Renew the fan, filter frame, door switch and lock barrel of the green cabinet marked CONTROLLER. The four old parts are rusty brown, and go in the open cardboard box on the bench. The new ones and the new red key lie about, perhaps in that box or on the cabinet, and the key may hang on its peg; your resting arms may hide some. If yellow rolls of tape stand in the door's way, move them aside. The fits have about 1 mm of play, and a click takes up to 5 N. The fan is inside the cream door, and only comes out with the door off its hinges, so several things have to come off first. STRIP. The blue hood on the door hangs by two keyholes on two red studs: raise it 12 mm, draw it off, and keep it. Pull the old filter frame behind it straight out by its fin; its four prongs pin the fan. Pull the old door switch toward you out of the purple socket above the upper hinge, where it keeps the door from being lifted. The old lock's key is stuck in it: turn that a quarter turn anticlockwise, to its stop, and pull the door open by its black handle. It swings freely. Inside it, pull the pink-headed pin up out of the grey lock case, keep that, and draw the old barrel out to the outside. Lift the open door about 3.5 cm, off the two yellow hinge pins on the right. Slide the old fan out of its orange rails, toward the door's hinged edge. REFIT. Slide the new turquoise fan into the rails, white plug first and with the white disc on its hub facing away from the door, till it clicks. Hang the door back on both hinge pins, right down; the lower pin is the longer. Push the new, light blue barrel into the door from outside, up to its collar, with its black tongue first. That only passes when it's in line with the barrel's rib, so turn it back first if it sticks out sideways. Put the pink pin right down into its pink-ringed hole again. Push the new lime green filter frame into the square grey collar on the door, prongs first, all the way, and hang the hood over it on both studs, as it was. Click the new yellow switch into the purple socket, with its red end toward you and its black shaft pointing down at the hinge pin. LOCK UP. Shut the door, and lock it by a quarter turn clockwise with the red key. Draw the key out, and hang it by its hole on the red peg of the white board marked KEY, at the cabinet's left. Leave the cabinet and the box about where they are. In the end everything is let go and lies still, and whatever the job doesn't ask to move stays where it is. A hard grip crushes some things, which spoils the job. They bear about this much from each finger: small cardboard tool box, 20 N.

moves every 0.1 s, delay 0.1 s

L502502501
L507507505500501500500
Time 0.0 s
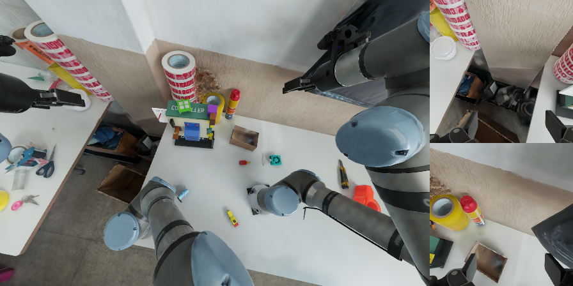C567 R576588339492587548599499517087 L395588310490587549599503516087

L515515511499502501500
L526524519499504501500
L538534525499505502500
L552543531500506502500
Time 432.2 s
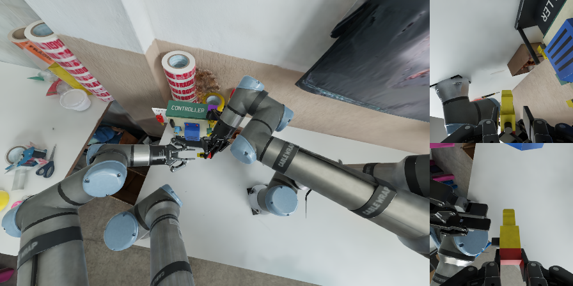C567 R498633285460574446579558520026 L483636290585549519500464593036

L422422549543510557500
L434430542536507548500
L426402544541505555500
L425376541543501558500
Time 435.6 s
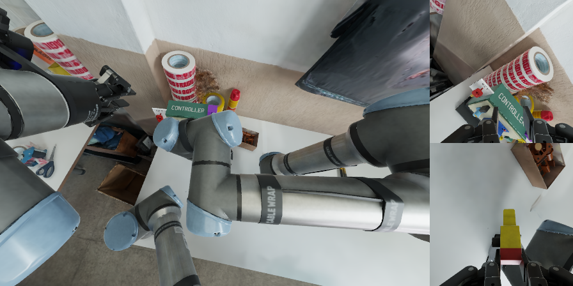C567 R521632279561579505570443543026 L445573308510571570564442550036

R499475511517488491490
R498485507510493495490
R499492503505496498490
R499496502503498499490
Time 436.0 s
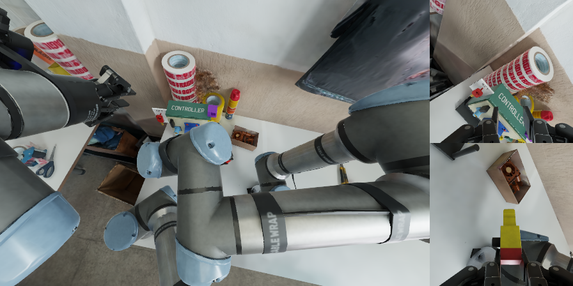C567 R521626281565572522561432541026 L445573308510571570564442550036

R500498501
hold
hold
R500499506504499495490
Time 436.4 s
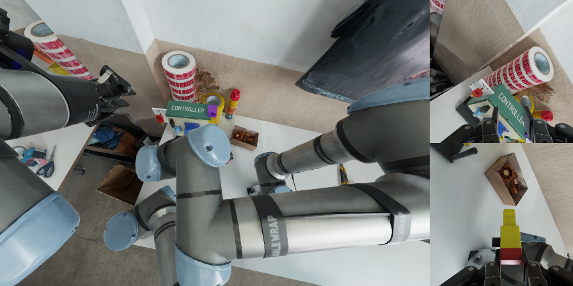C567 R521626281566572524560431540026 L445573308510571570564442550036

R499495522513497484490
R493488543526493470490
R480479561538486457490
R462473570544479450490
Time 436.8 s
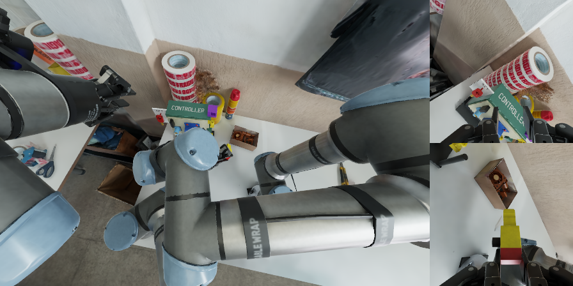C567 R519623290577551539542414528026 L445573308510571570564442550036

R446473568542474450490
R444479555533475459490
R455487537521481471490
R470494521512488483490
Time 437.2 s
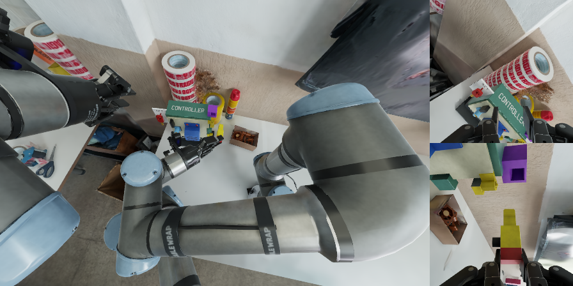C567 R509617303578509562508400505026 L445573308510571570564442550036

R483498511506494491490
R492499505503497496490
R496500502
hold
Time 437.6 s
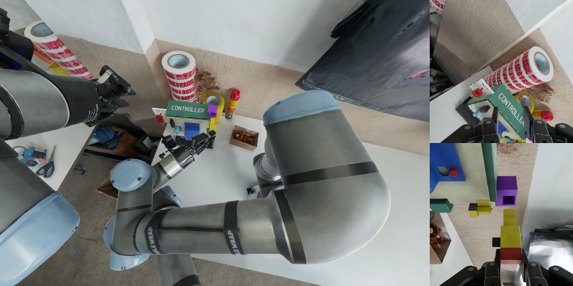C567 R504617306574500567501400500026 L445573308510571570564442550036

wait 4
R501500503
R501500506499501500490
R501500507
R501500509499502500490
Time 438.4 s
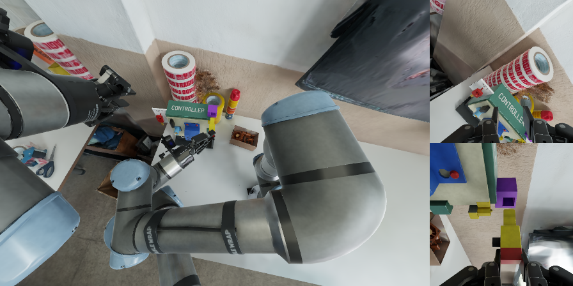C567 R504617307575500567500400500026 L445573308510571570564442550036

R500500509
R500500509
R500499508500502500490
R500499507
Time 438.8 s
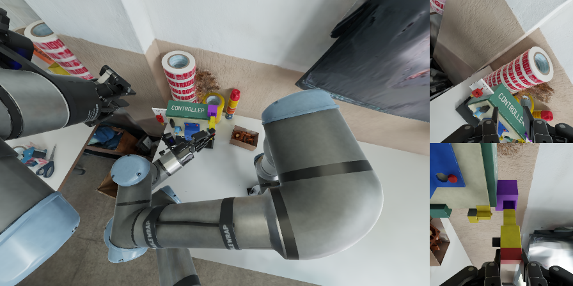C567 R504617309576500565500400500026 L445573308510571570564442550036

R500499506
R500499506
R500499506
R500499505
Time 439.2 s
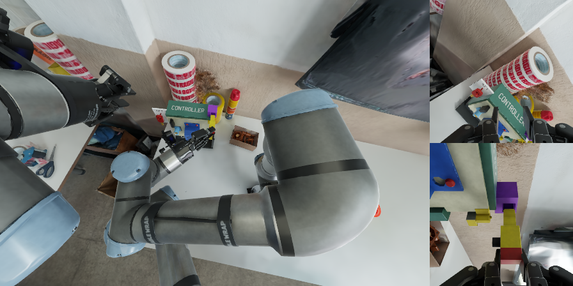C567 R504617310576500565500400500026 L445573308510571570564442550036

R501500505
R501500504
R501500504
R500500504
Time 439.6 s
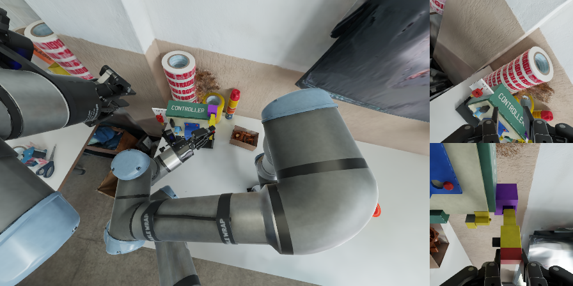C567 R504617311576500565500400500026 L445573308510571570564442550036

R500500504
R500500504
R500500504
R501500505
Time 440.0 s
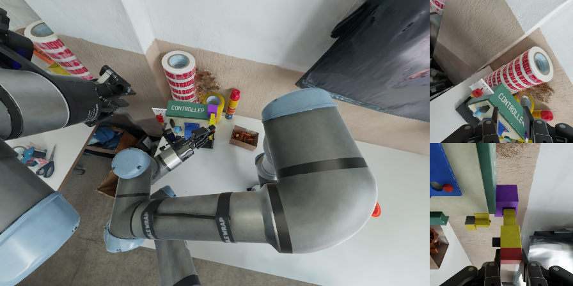C567 R504617312576500565500400500026 L445573308510571570564442550036

R501500504
R501500504
R500500504
R500500504
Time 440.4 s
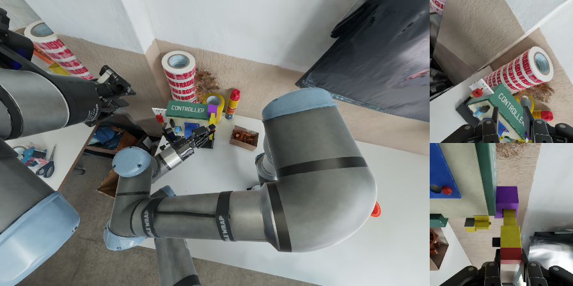C567 R504617313576500565500400500026 L445573308510571570564442550036

R500500503
R500500502
hold
hold
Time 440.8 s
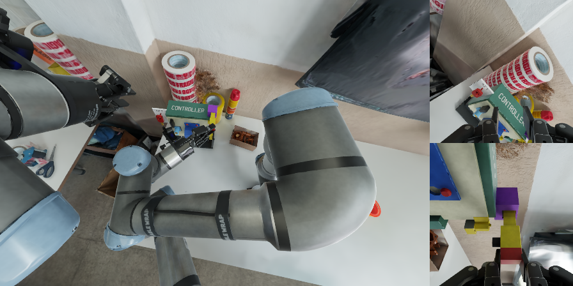C567 R504617313576500565500400500026 L445573308510571570564442550036

hold
R500500503500501501490
R500500505
R501500507
R501500508
R501500508
R501500508
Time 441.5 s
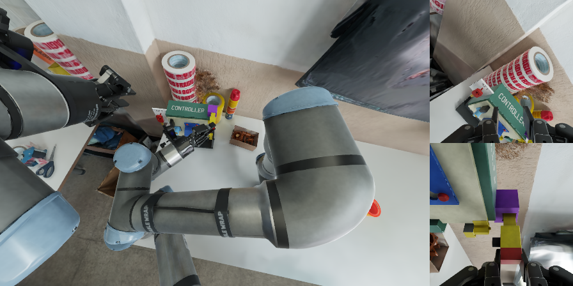C567 R505617315577501564501400500026 L445573308510571570564442550036

R501500507
R500500505
R500500505
R500500504
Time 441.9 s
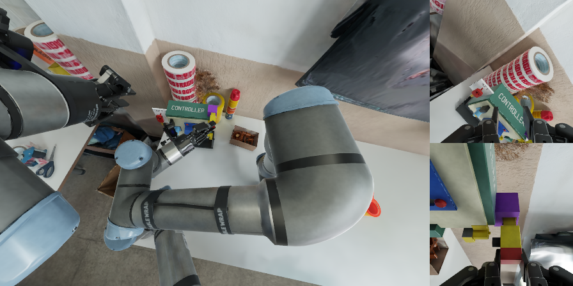C567 R505617317577501564501400500026 L445573308510571570564442550036

R500500504
R500500504
R500500504
R500500504
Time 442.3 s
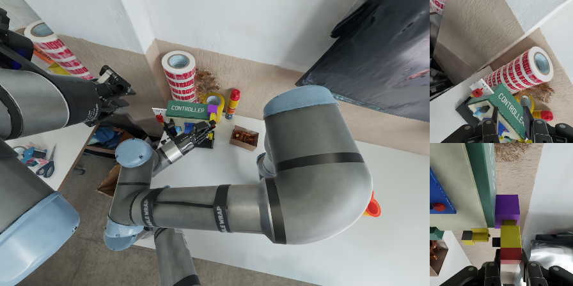C567 R505617318577501564501400500026 L445573308510571570564442550036

R501500504
R501500504
R501500504
R501500504
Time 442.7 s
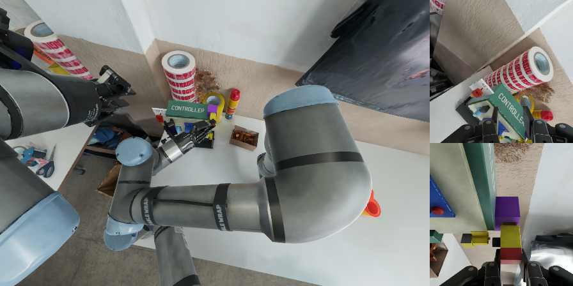C567 R505617319577501564501400500026 L445573308510571570564442550036

R500500503
R500500503
R500500503
R500500503
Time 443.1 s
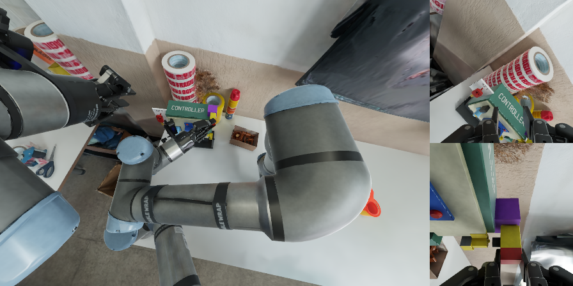C567 R505617320577501564501400500026 L445573308510571570564442550036

R500500502
hold
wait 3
R500500501500500500514
R500500501500500500512
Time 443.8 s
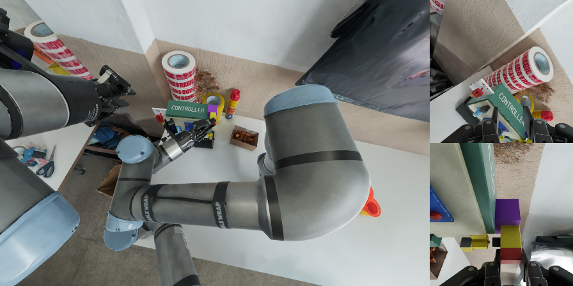C567 R505617320577501564501400500026 L445573308510571570564442550036

R500500501500500500512
R500500501500500500512
R500500500500500500512
hold
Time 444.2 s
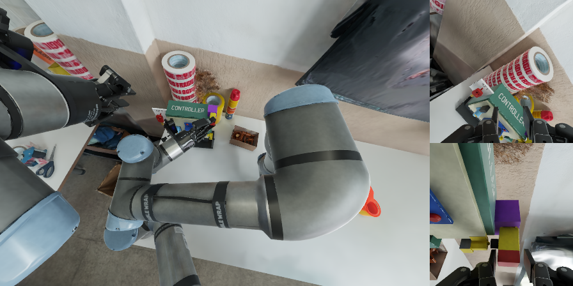C567 R505617320577501564501400500038 L445573308510571570564442550036

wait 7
R497500498
R495500496
R492500494
R491500493
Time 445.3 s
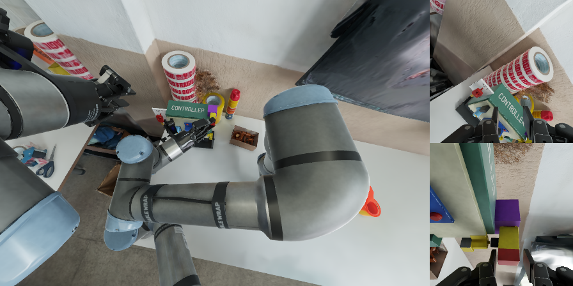C567 R504617319577501564501400500038 L445573308510571570564442550036

R491500493
R492500494
R493500494
R493500495
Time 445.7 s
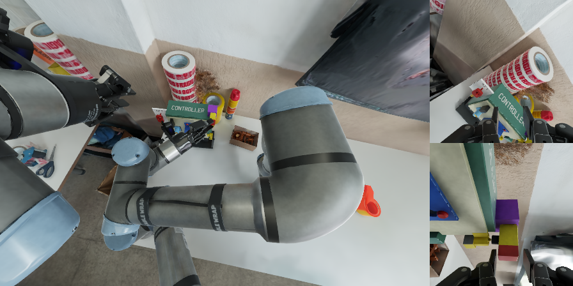C567 R502617318577501564501400500038 L445573308510571570564442550036

R493500495
R494500495
R494500496
R495500496
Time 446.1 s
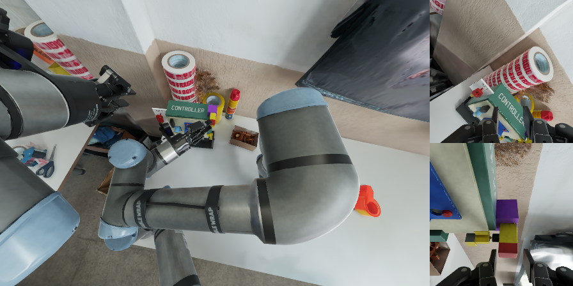C567 R500617316577501564501400500038 L445573308510571570564442550036

R495500497
R496500497
R496500497
R496500497
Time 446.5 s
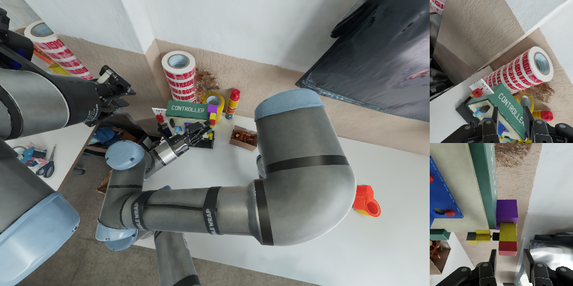C567 R500617316577501564501400500038 L445573308510571570564442550036

R496500497
R497500497
R498497498
R499495499
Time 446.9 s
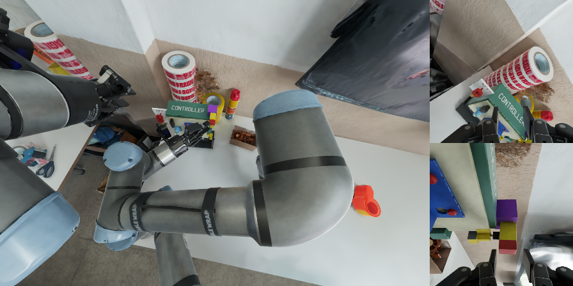C567 R499617315577501564501400500038 L445573308510571570564442550036

R499495500
R500496500
R500497500
R500498500
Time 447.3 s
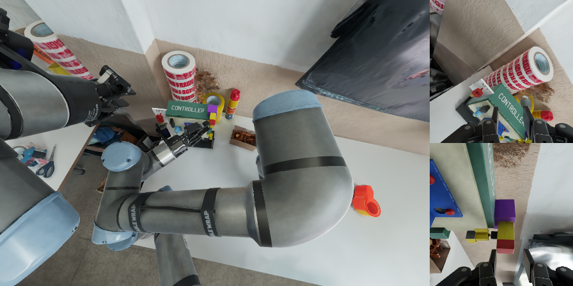C567 R499616315577501564501400500038 L445573308510571570564442550036

hold
hold
hold
hold
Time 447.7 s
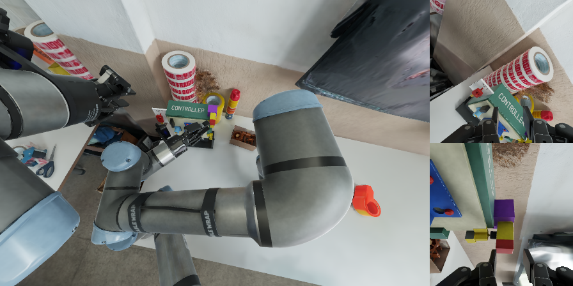C567 R498615315577501564501400500038 L445573308510571570564442550036

hold
hold
hold
hold
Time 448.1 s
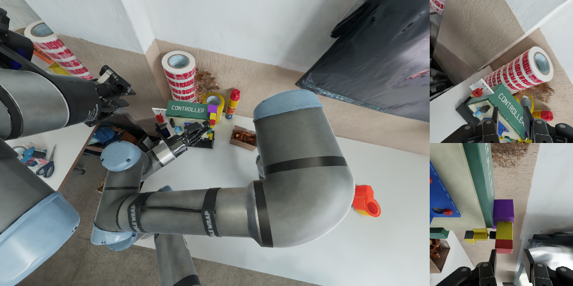C567 R499615315577501564501400500038 L445573308510571570564442550036

hold
hold
hold
hold
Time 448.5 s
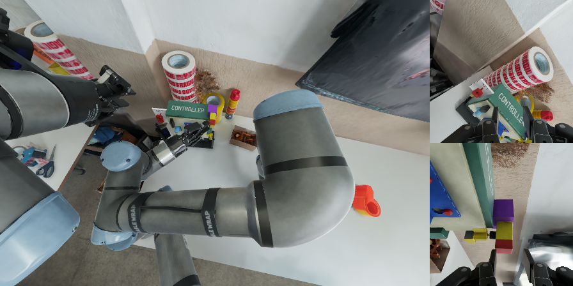C567 R499615315577501564501400500038 L445573308510571570564442550036

done
